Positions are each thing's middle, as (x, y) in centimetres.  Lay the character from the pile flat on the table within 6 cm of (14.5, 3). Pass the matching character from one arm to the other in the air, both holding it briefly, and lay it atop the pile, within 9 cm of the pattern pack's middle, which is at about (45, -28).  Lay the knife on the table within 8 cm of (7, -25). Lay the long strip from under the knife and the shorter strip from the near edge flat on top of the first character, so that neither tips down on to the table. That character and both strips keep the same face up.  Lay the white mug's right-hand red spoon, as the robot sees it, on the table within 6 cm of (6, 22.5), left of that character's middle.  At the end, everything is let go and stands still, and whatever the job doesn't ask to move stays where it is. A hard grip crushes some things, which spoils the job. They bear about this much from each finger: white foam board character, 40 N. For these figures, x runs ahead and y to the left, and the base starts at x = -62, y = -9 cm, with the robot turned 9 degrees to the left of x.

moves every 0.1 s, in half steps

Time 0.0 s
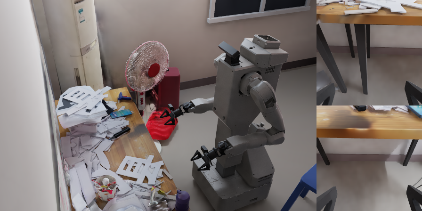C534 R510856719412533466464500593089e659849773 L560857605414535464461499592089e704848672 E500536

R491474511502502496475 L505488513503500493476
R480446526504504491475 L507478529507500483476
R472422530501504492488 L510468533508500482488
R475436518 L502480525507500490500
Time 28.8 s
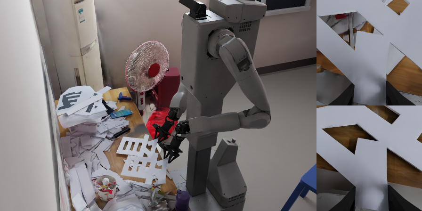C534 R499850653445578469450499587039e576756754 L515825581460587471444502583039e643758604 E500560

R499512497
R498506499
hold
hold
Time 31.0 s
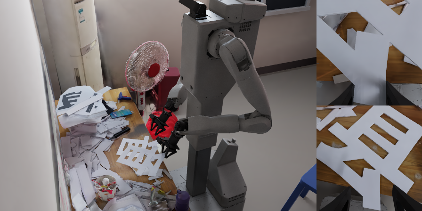C534 R494828650444576468449499586053e575754758 L511824591454587481465501594039e642757592 E500560

R480454491 L493496510500508500500
R471436481e503506484 L493496517500510500500
R453434473497494501500e484510482 L493494517500512500500e490494461
R449444466498490499500 L494496515500512500500e489492454
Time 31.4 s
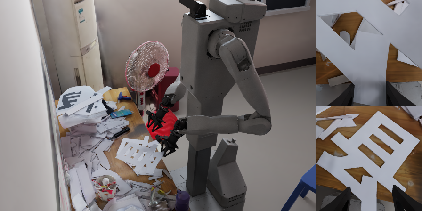C534 R488819647446578467447499585053e573756755 L510824595453587485472501596039e641757588 E500560

R446448464499488502500 L492494508500510500500
R442458462499486502500 L491492505498510499500
R438470461498482499500 L493494517500510500500
R432474460500482500500e403506494 L492494518502510501500e485492459
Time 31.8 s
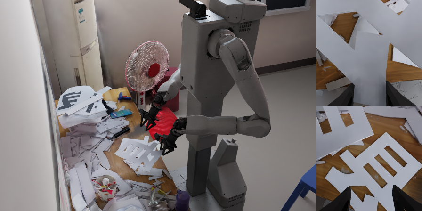C534 R477811639450577460438501578053e562759752 L508823598452587488478501597039e639757583 E500560

R455486479501490503500e428500502 L497498512500508500500e487490458
R455490479501490503500 L494494500498508499500
R452496469501488498500 L492492499497508501500
R442496458501486498500 L492494514500510500500
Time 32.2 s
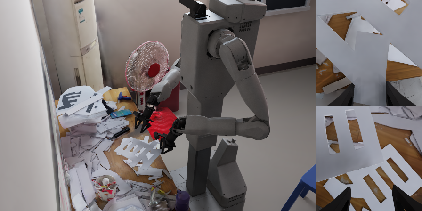C534 R469810633454577456431501572053e548760751 L507822599451587491483501599039e637756576 E500560

R450488474499492502500e430494492 L497496512500506500500e487492469
R449488476499492502500e424488496 L498498510500506500500e483490463
R448496474502486501500 L494496504500508500500
R445498470502486501500 L490494502500508500500
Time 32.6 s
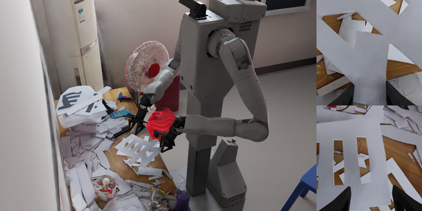C534 R460810626458577452425501566053e534759748 L506822602451587494489501599039e634755571 E500560

R449488476501492503500 L495496507500506500500
R464502483500494500500 L498498504e488492473
R476514485e452486495 L504500506e488490471
R484524491503496499500e457484499 L500498494
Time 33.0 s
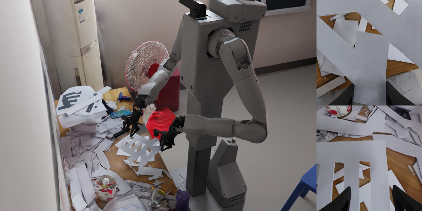C534 R455811622461577450422502563053e525758745 L506823605451587496492499600039e632754568 E500560

R482514497 L497496488
R472504499 L500498496
R480504496 Le494492484
R490508493500498500500e474488500 Le491492481
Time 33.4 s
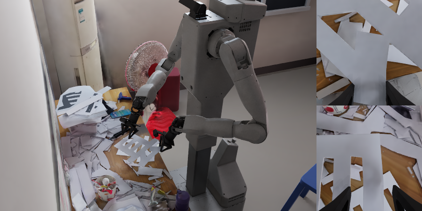C534 R451814621461577450422500562053e521757744 L506822604450587495491500600039e632754566 E500560

R491508492e471486501 L497496497
R487504495 L498498499
R484502502
R492500503
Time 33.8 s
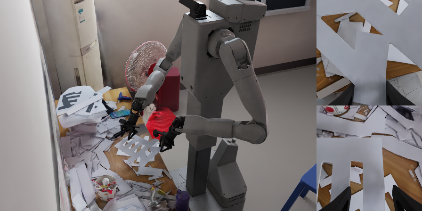C534 R450815620461577450421500561053e518756744 L506822603450587495491500600039e631753565 E500560

hold
hold
hold
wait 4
R495504502503496503494
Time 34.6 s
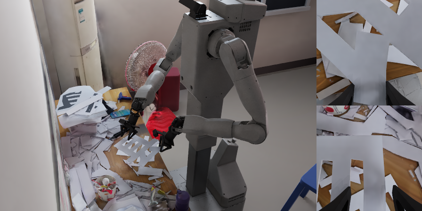C534 R450815620461577450421500561052e518756744 L505822603450587495491500600039e631753565 E500560

R490510504504494506494
R487506505504498506493
R495506502
R501508498e488492502
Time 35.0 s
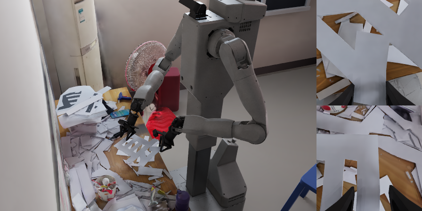C534 R448816621460577450420498560044e516755744 L505822603450587495491500600039e631753565 E500560

R503514499e487492501
R500512500
R494506504
R496500500
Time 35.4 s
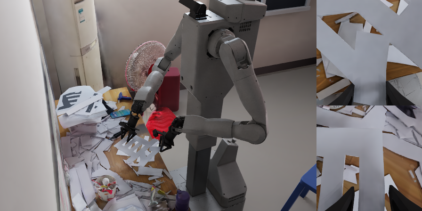C534 R449820621460577450420497560044e515754744 L505822603450587495491500600039e631753565 E500560

R498496499
R501496498
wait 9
R497498501499500502495
R500498500500500500495
R500498500500500500491
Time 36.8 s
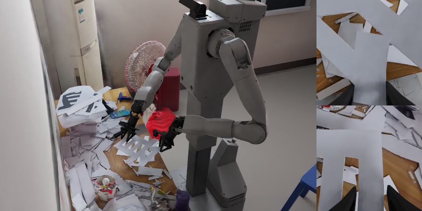C534 R449819620460577450420497560037e515754744 L505822603450587495491500600039e631753565 E500560

R500498500500500500491
R500498500500500500491
R500498500502500501491
R499498502500500500495
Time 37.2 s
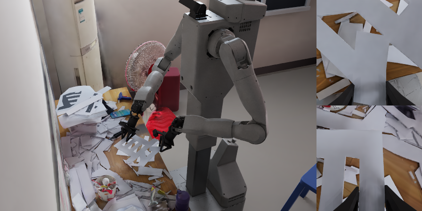C534 R449820620460577450420498560032e515754744 L505822603450587495491500600039e631753565 E500560

R497496501500500500495
R500498500500500500495
R500498500500500500505
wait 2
L500498500500500500521
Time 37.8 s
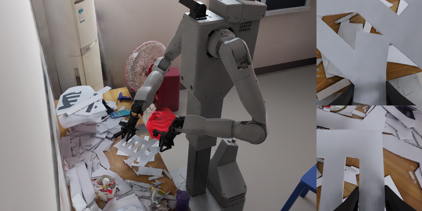C534 R449819620460577450420498560032e515754744 L505822603450587495491500600042e631753565 E500560

L500498500500502500521
L500498500500502500513
hold
hold
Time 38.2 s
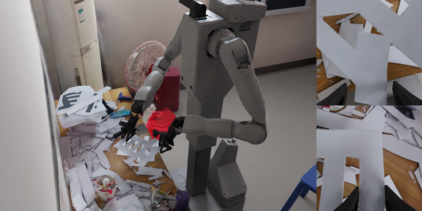C534 R449819620460577450420497560032e515754744 L505822603450586495491500600058e631753565 E500560

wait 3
L522496499500494500500
L542494498499490502500
R491470507 L555498504501492503500
R481442514 L551502502500494500500
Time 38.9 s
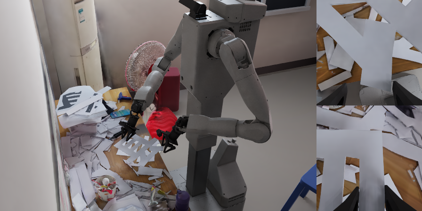C534 R449818621461578451420497559032e514754745 L511821603449585493486500599058e636751565 E500560

R471424518 L544500499500492500500
R473444512 L527498498
R479450513e472474521 L526496500500496500500
R485444515e468468525 L532496496499494502500e538488523
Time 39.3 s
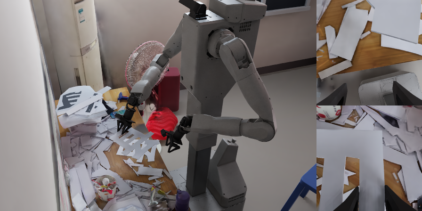C534 R444807625460577451420497560032e510750749 L517821602448585491483500598058e642749566 E500560

R480426516 L536494496498492504500e548486531
R475444513 L535504509
R471448516 L521504518
R475448522e467462527 L502496505
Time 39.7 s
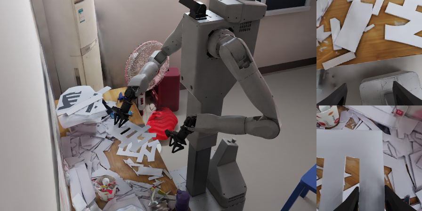C534 R439796628460577451420497560032e506746753 L522821603448585489480500598058e647747569 E500560

R475438524e460454533 L496494498e507502520
R468448519 L498496499e508502523
R457454525 L502498505
R462460534 L507500509
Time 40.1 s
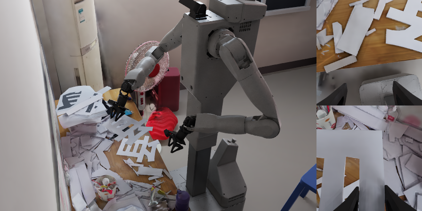C534 R433787632459577451420497560032e500739758 L521821602447584489479500598058e648748571 E500560

R461458540e464442539
R470470531e463448530
R450466535
R448472536 L499498497e507502520
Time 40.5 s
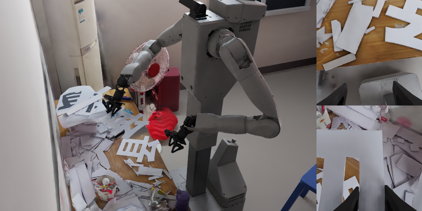C534 R427782639460577450420497559032e495731763 L521821602447584489480500598058e648748571 E500560

R447480547496500498500 L498498499e507502520
R457486540e483458525 L502498505
R455490540e482458523 L501498503
R450490542 L497498497
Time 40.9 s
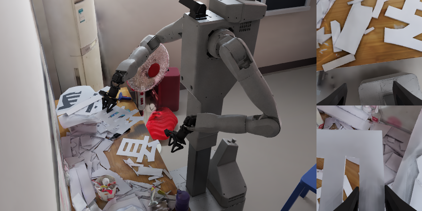C534 R418781647461577449420498560032e492724768 L521821603447584489480500598058e649748573 E500560

R445492548 L499498497
R459496539
R459498541
R454498541498502499500
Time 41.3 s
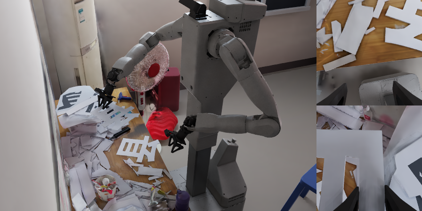C534 R411781654461577449420499560032e491720771 L521821602447584489480500598058e649748574 E500560

R445494548
R457494540e490472513 Le503500512
R457494540e489472511 Le503500512
R450490542497500501500
